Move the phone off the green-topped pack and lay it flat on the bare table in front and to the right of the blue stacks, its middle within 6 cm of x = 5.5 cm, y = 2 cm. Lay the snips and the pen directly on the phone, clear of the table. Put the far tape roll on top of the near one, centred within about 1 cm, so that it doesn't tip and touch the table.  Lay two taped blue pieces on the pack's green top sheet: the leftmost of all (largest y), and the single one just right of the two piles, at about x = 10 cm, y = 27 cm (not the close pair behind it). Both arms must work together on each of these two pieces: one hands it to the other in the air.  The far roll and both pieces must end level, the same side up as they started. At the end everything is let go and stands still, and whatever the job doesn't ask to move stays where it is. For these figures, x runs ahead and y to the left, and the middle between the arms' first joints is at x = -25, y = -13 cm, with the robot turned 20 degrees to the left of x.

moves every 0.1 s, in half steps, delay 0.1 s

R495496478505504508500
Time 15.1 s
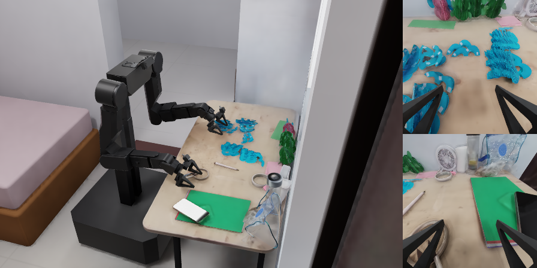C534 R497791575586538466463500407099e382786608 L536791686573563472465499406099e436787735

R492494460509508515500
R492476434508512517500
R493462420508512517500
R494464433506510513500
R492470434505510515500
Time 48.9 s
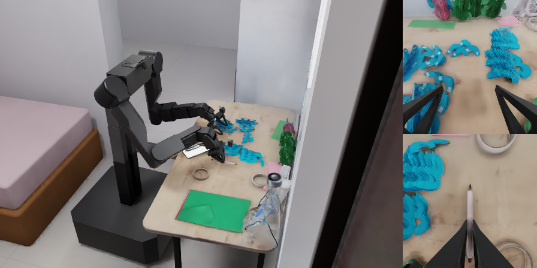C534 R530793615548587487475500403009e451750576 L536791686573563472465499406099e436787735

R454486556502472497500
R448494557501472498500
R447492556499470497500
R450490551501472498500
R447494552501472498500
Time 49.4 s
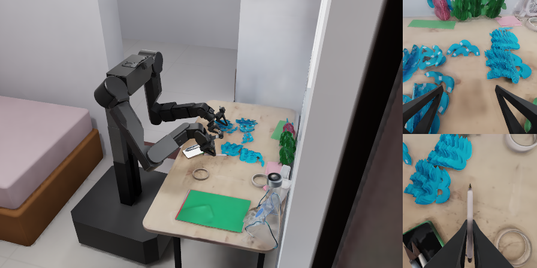C534 R517791627550587500500500400009e446750571 L536791686573563472465499406099e436787735

R445492555501470498500
R447494552501472498500
R447494552501472498500e485512498
R446492554499470497500
R448494550501474498500
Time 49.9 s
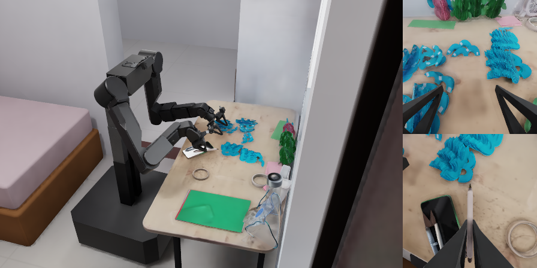C534 R504791637549587511522500402009e443751569 L536791686573563472465499406099e436787735

R458500542501474498500
R466504536502476497500
R470508526501482498500
R481514519500484500500
R494514513501486498500
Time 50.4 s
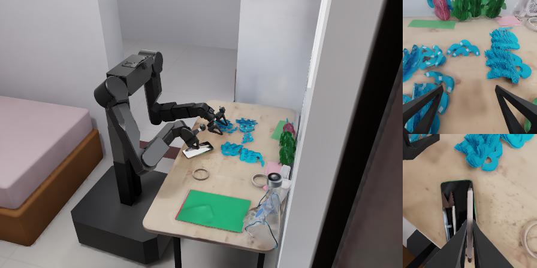C534 R496793644546586520539500408009e440753568 L536791686573563472465499406099e436787735

R500518504500492500500
R501522498499494502500
R503518499
R502518497
R503518499
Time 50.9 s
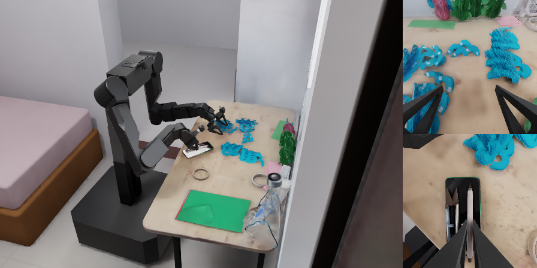C534 R496796645546586523544501410009e439753567 L536791686573563472465499406099e436787735

R500522500
R503516499
R503510499
R503506502
R502506501497498501514
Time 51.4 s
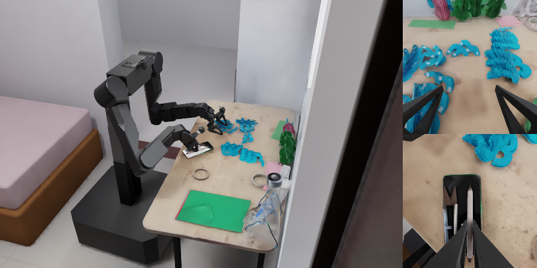C534 R496798645546586523544501410009e438754567 L536791686573563472465499406099e436787735

R502506501497498501509
R503502502498498499505
R505496503
R503498502
hold
hold
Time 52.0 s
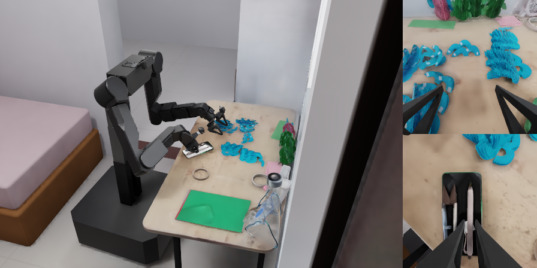C534 R495799645545586523545500410019e439753567 L536791686573563472465499406099e436787735

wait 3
R502478501
R502456501
R531436488504504493500
R555424480508506486500
R570442463507510485500
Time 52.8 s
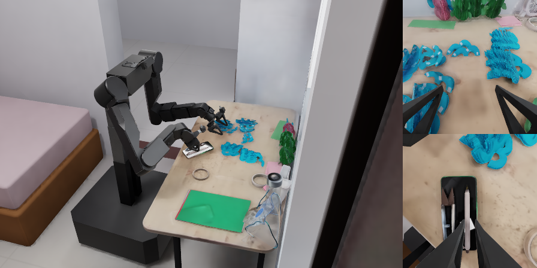C534 R500793642546586522543500410019e440751566 L536791686573563472465499406099e436787735

R572464455504512486500
R568488443501514491500
R569490441501514491506
R572484441502514489506e494496494
R571484443502514489500e497500498
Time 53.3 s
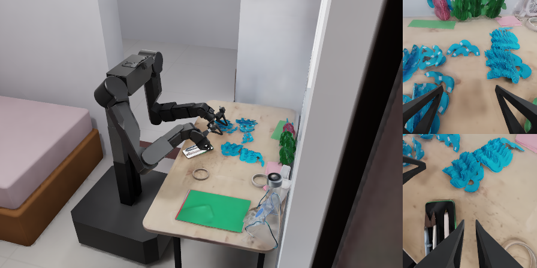C534 R514789635554581521537499407022e442747564 L536791686573563472465499406099e436787735

R571486445502516489500
R567490452502514492500
R568484458504512490500
R575476459503512488506
R573480458505512489506
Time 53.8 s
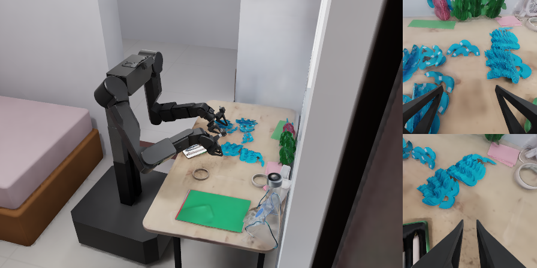C534 R530788623562577516527497404025e443746564 L536791686573563472465499406099e436787735

R570482459505512489500
R569482456504514490500
R571482457504514490500
R572480460505512489500e521500520
R570482459505512489506e522500521
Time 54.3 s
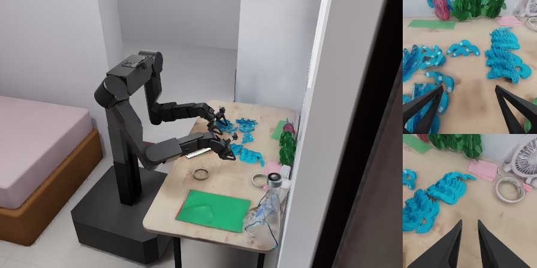C534 R546786613569571511519497402029e448744566 L536791686573563472465499406099e436787735

R569484456505514489506
R568486455502512492500
R566484458504512490500
R558486463505512491500
R546496472506510494500
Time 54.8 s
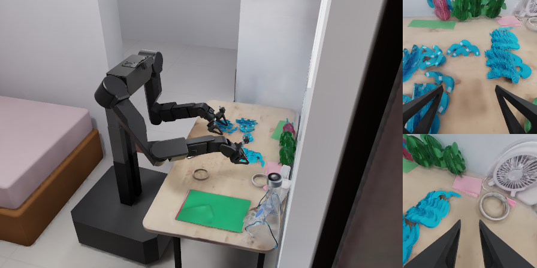C534 R561784603576565506510498401034e454742571 L536791686573563472465499406099e436787735

R538494476503508495500
R529490483503508495500
R521494492503506495505
R513502501503504495505
R510506504503502495500
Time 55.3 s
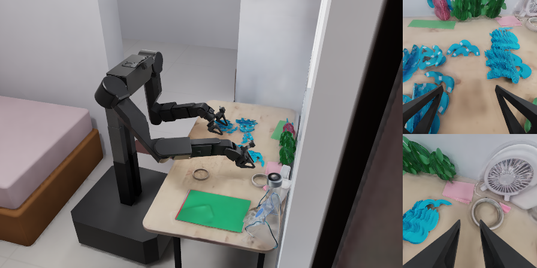C534 R568786598578563502504498400037e457741574 L536791686573563472465499406099e436787735

R507506504503502495500
R506506501504504498500
R505510503504504498500
R505510508
R502508508
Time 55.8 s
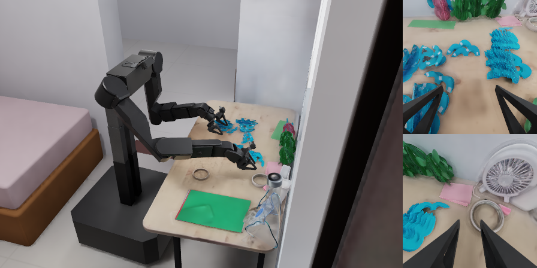C534 R569788597580561501502499400039e458741576 L536791686573563472465499406099e436787735

R501502506
R501496506
R502496508
R502496508
R502496508
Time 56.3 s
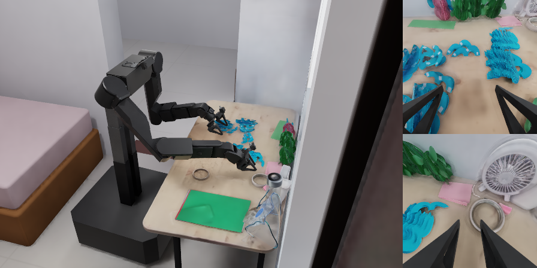C534 R569789597580561501502499400039e458742576 L536791686573563472465499406099e436787735

R500498507
R500498504e496510502
R500498504
R500498504
R501496503
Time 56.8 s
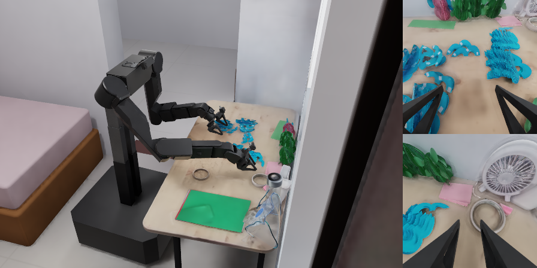C534 R570789597580560501501500400039e458743577 L536791686573563472465499406099e436787735

R501496503
R501494503
R501496503
R502496501
hold
hold
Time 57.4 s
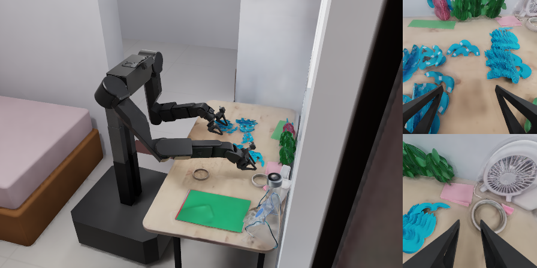C534 R570788598580560502502500400039e459742578 L536791686573563472465499406099e436787735

R517508496
R530516493
R534530486
R528528477499506502500
R515530472498508503500
R503534476500506504500
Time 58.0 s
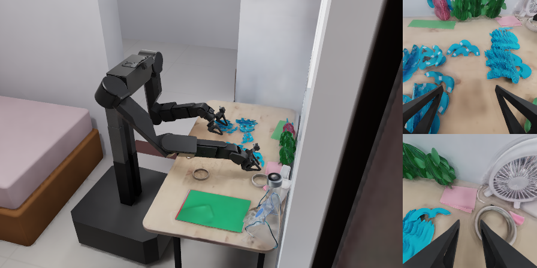C534 R576793599581559503503501400039e464740584 L536791686573563472465499406099e436787735

R502528482
R502522485
R503518488
R502512489
R502514489
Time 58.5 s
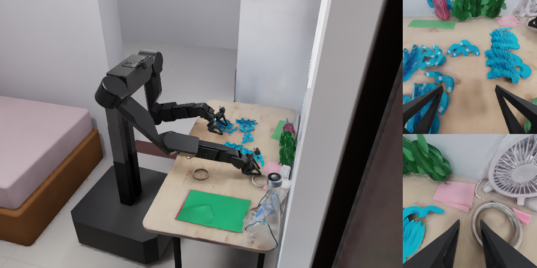C534 R576797598580560503502501400039e466740587 L536791686573563472465499406099e436787735

R502516489
R502516489
R500510488
R498508487
R497506489
